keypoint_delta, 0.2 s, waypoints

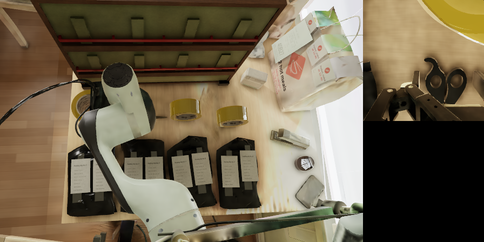R -66 894 251, 2 100 0, -4 0 100, 73. Camera 899, 13 96 26, 99 -13 0

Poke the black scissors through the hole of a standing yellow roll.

R498499499500500496500500505
